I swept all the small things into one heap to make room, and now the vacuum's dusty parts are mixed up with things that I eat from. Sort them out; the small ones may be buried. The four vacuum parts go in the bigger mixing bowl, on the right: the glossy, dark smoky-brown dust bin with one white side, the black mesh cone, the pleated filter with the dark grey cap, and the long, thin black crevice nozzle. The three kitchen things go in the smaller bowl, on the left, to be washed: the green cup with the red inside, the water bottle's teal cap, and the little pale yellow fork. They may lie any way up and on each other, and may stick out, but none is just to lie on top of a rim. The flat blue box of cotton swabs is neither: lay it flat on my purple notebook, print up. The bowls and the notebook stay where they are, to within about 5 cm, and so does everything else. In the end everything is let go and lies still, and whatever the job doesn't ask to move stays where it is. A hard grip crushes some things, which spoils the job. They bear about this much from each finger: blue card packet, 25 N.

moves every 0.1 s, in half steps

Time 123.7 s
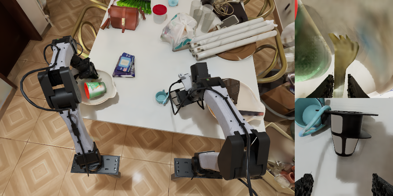C563 R547685342486594530592501540065 L437694379540591507479502598021

L499504502501500502512
L499504502501500502507
hold
hold
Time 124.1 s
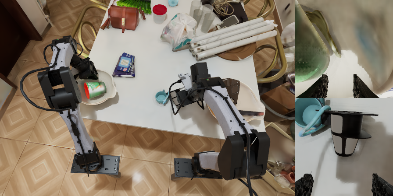C563 R547685342486594530592501540065 L437694379540591508479501598031

hold
hold
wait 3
R498522509500504500500 L499472498
R498546515499508498500 L500442500
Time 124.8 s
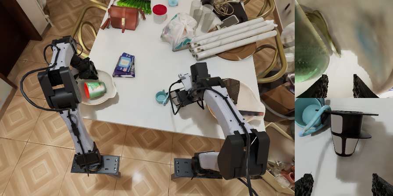C563 R547686343486594530592501540065 L436694379540591508479501598031

R497558519500510500500 L500426500
R495564520500510500500 L499408496502500499500
R494558522504508499500 L502408485499500498500
R493554527506506498500 L505406480498500499500
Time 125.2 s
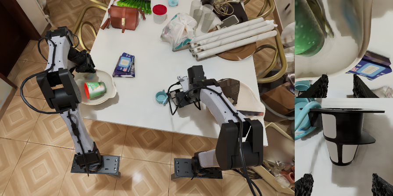C563 R548694345487595528593502536065 L436683382539591512479496598031

R493540521506504500500 L507426481
R493538519506504500500 L507434479501502498500
R492536517506502500500 L508446477503502497500
R492538515 L508442483508502498500
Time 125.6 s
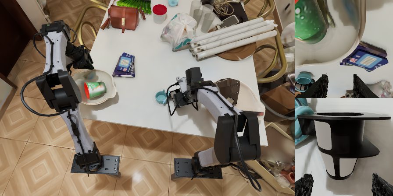C563 R547700347487595529594502535065 L436675381538591513478495598031

R492538510 L506432490514500498500
R492528508 L506430490516500500500
R493526506 L506434490515500500500
R493526506 L506436490515502500500
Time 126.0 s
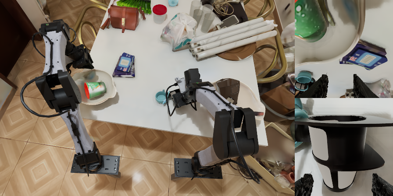C563 R547703349487595530594502535065 L436674381538591514478494597031

R494524502 L504440491512502499500
R494524502 L504442491512502499500
R492524502 L506442490512500499500
R492528502 L505448488510500499500
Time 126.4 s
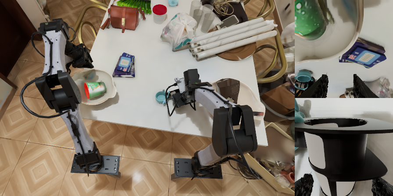C563 R546705350487594530594501535065 L436672381539591515478493597031

R494530500 L504452491510500499500
R495524497 L502462493508500500500
R495518497 L501480496
R495512497
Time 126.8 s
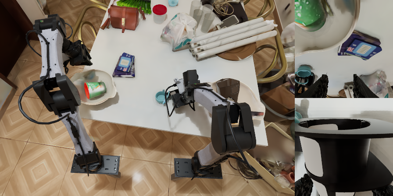C563 R546707351487594530594502535065 L436665380539590520478488597031

R495512495 L501508502
R496514493499502498493 L499508502
R496514493499502498493 L499508502
R496510495499502498486 L499508504
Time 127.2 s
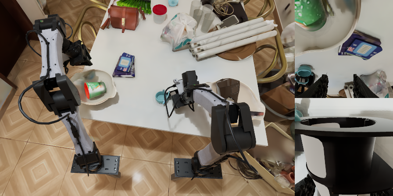C563 R545708350488595530594501535057 L436665380539590519478489597031

R499506498500502500486 L499508502
R501502502500502500486 L499508502
R500500500500500500486 L499508502
R500502500500500500493 L499508502
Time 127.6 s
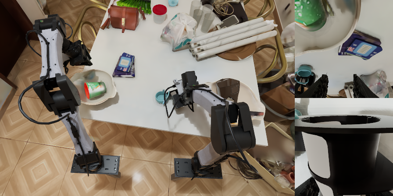C563 R545709350488594530594501534050 L436665380539590519478489597031

R500502500500500500493 L499508502
R500500500500500500493 L499508502
L501508502
L501506502
L499508502
L499506502
L501506502
L501506502
L501506502
L499506502
L499506502
L499506502
L501506502
L501506502
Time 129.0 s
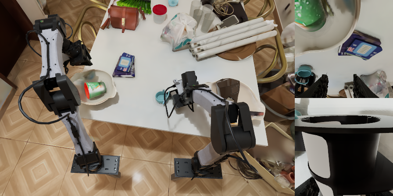C563 R545709350488594531594501534050 L436665380539590519478489597031

L500504500
hold
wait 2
R530494502 L515502496501514504500
R558486507 L531504491502526508500
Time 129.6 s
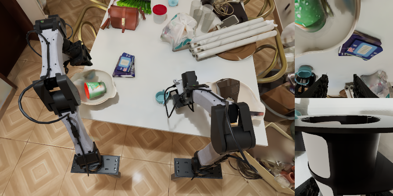C563 R547709351488594531594501534050 L437666380539590519480488597031

R554486506 L529504492502524508500
R545460506 L540506487503532512500
R527432507500492500490 L545506481504538515500
R515432508501490502490 L533502485504532515500
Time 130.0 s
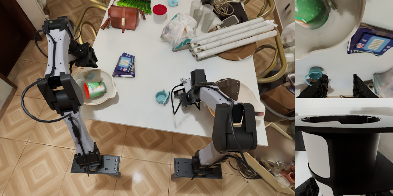C563 R554708351491595529595500532050 L443668379540591514493488599031

R511412509503492503490 L529492486509532516500
R502398501504492505490 L525488487511532518500
R498388501504494505490 L525488485511532518500
R496380499505494505490 L531484485511534518500
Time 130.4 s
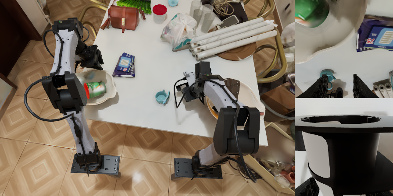C563 R557696354491595530595499533050 L450671377538592507512488599031

R496382493504494505490 L531478485513534517500
R496382487500496506490 L529476484515534517500
R496404485500496506490 L517474485512526513500
R497402482499496504490 L517472485514526515500
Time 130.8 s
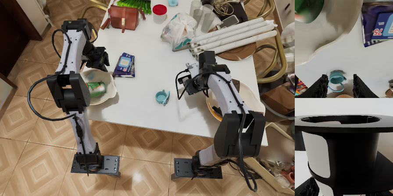C563 R557684355491595531594498533050 L455673376536593503526487596031

R500398477499494504490 L519470484514528515500
R503382481501494504490 L526470482515532517500
R502404483503494503490 L520468484514526513500
R524420473501492498490 L520468484514528513500
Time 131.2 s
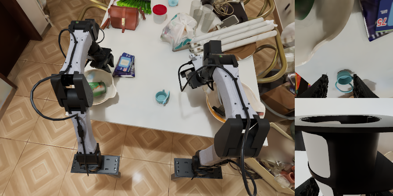C563 R557670356491594532594498533050 L460673375533594501540486590031

R546434462499488490490 L520468482516528514500
R565424463502486483490 L524468481517532516500
R578432466504482478490 L530468479517536516500
R584448464503478474490 L529464484518536514500
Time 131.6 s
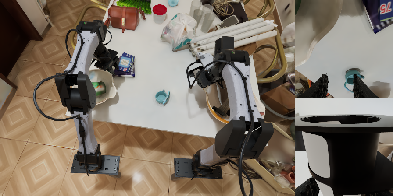C563 R567665353496595530593492537050 L466675373529596497554486583031

R591462460500476471490 L525464485518536514500
R566464467502480477490 L513462488518526512500
R564464470501478475490 L515464487518526512500
R569462471501478475490 L517464487518528512500
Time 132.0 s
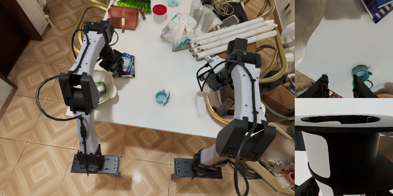C563 R578665350503596528589485543050 L470675372527596496564485575031

R586462466500478471490 L523466485518532514500
R567462471502482477490 L517464487518526512500
R565462474499480475490 L517464487518526512500
R570462474497478474490 L516464489518528512500
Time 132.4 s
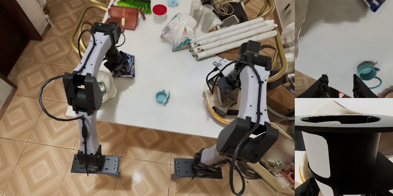C563 R591665347512596525583476550050 L475676371523597494575486564031

R586462472496478470490 L520464488518532512500
R571464478497482476490 L516462489517526510500
R570468483494480477490 L516464491517528510500
R577470485491478475490 L516464491518528512500
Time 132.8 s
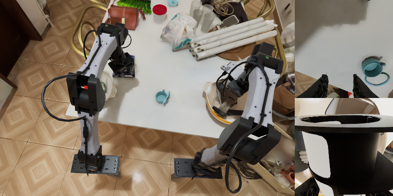C563 R602663343520595522577470557050 L480676369520598494584486553031

R591472483489478474490 L523466492518532512500
R573476486490482478490 L517466493517526510500
R572482488488482478490 L517466495517528510500
R578486489488480478490 L516468498517528510500
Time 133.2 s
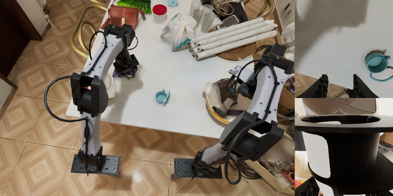C563 R611663341526595517571469564050 L484677367517598494590487542031

R594488486485480475490 L522468496519532509500
R576486491490484480490 L518468499517526508500
R557506497495486481490 L519470501517528510500
R542528501498488484490 L519470503519530509500
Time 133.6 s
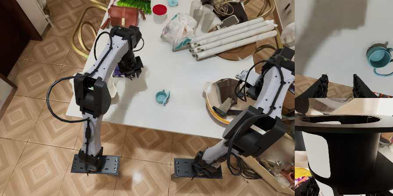C563 R623667338532594511564469571050 L489676366514599494595488528031

R541554499496490487490 L525474501517534510500
R532538497497492490490 L517476502515526508500
R528538503501494489490 L523478502517530510500
R521548507506496490490 L527486501516534512500
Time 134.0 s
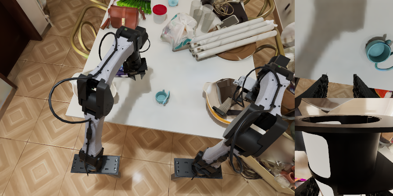C563 R625677337534594510561470573050 L493676364511599496599489513031

R515548502504498493490 L525486501515532510500
R516518504504498493490 L538490502516538512500
R520488511508498492490 L542492503518542512500
R517482510506498492490 L554506502514540513500
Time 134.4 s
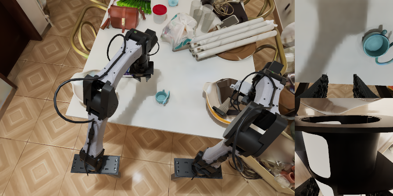C563 R626683337535593510560470574050 L500677362507600497600493494031

R514484505505498495490 L559514496512534513500
R511486501 L554516500510526512500
R511486501 L538510504511518509500
R508488500 L530504510510512508500
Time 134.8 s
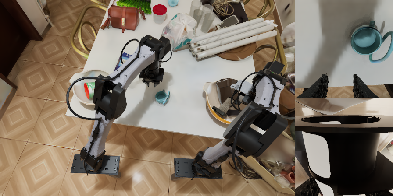C563 R626683338535593511560469574050 L509682359503600496598496481031

R506488500 L522498513510506506500
R504488501 L520498513510504506500
R502490501 L516500506508502506500
R502490501 L514498505507500504500
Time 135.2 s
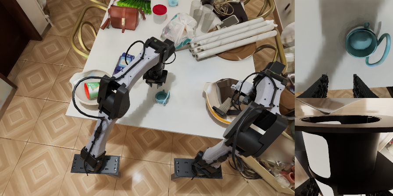C563 R627683338536593511559469574050 L513685359502600495597497477031

R501490502 L514494506509500504500
R501490502 L515494508509498504500
R501490502 L515498510509498504500
R501490502 L513496511509496504500
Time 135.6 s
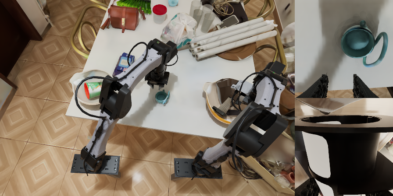C563 R627682338536593511559468574050 L515686358501600495597498476031

R501492502 L510492512509496504500
R501494502 L506486513511496503500
R501496502 L504484513511496501500
L502484514511498501500
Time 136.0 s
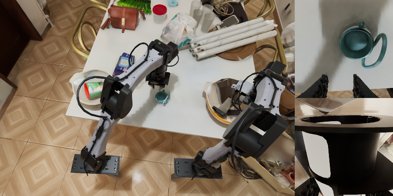C563 R627682338536592512559468574050 L516687358501600495597498477031

L501484512511498501500
L501484512509498504500
L501484510509498502500
L502486506507498502500
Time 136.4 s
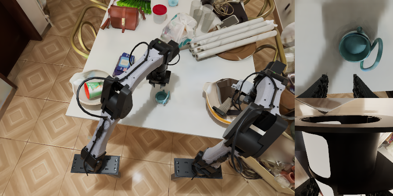C563 R627682338537592512559467574050 L516685359501600499597499477031

L496496499
L496498499
L498498499
L497498497
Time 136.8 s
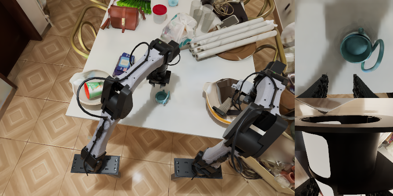C563 R627681338537592512559467574050 L516685360500600500598500478031

L497498497
L497498497
L497498497
L497498497
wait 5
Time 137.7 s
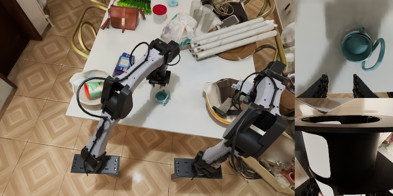C563 R627681338537592512559467574050 L516685359499600499598501478031

R500506500
R500512500
R500516500
R500520500
R497528497
R496532495
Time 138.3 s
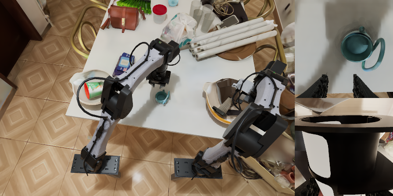C563 R628681339538591514559465573050 L516685359499600499598501478031

R493538491495500504490
R493542491495500504490
R493542490495500504490
R491544490495500504490
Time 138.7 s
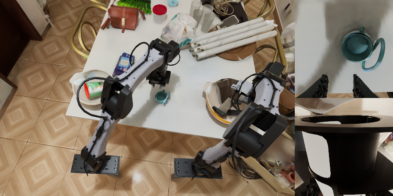C563 R628683339538591514558465573050 L516685359499600499598501478031

R493544491495500504490
R493542491495500504490
R493544491495500504490
R493546491493500504490
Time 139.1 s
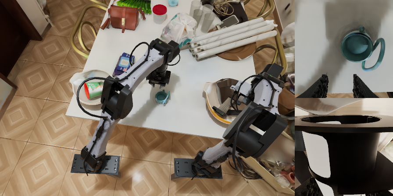C563 R628685339539591514558464573050 L516685359499600499598501478031

R492546492493500506490
R492548492493500506490
R491554490493500506490
R490556488491500507490
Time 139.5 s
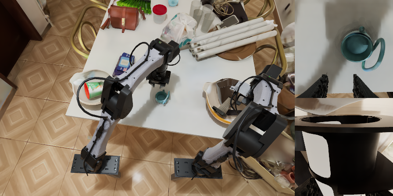C563 R628686339540591515558463572050 L516685359499600499598501478031

R489558489491500507490
R489558491492500508490
R489558491492500508490
R487560491492500508490
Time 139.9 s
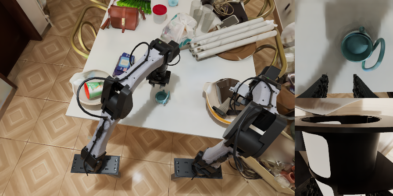C563 R629688339540590515558462572050 L516685359499600499598501478031

R487564491492500508490
R487564491492500508490
R487560491492500508518
R487554491492500510518
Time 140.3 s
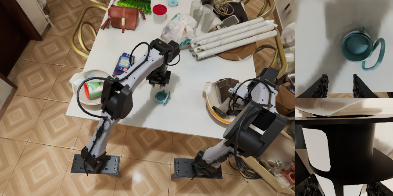C563 R629690339541590515558462572059 L516685359499600499598501478031

R487550491492500510513
R487550489491500511500
R485550490491500511500
R485550490491500511500
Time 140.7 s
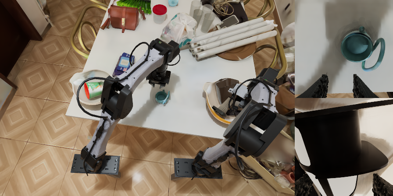C563 R629691339540590514558463572066 L516685359499600499598501478031

R485542490492500508500
R487536489492500508500
R500500500500500500500
R500500500
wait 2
R488476495 L502530501
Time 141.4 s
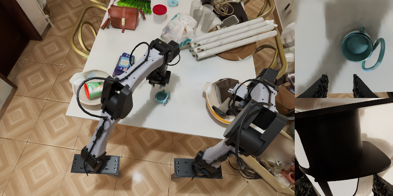C563 R629692339541590514558462572066 L516685359499600499598501478031

R477450492 L504560505
R470436490 L504572507
R473408491 L510568514503500495500
R481384493 L516560519508500492500
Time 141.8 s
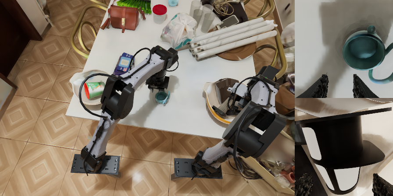C563 R626687339539591514558464573066 L515696358496600495597503478031

R487380491 L515560517506500492500
R486406487 L513546515507500494500
R483424482 L515534517508500492500
R482434480 L512532513507500494500
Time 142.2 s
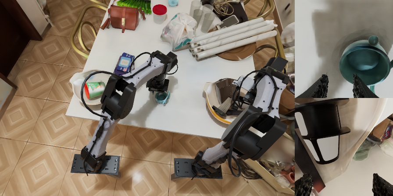C563 R627675340540590515558462572066 L515702358497600497597502478031

R485432483 L508534508
R488436487 L508528508
R487444485 L507528509
R487456485 L506524507
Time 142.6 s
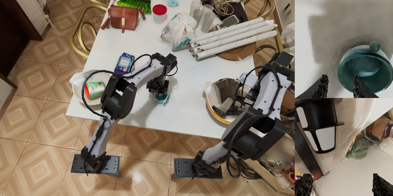C563 R627670340540590516558462572066 L516705359498600498597501478031

R490464486 L504526505
R490470486 L503530503
R491472490 L502530501
R493472491 L503530503
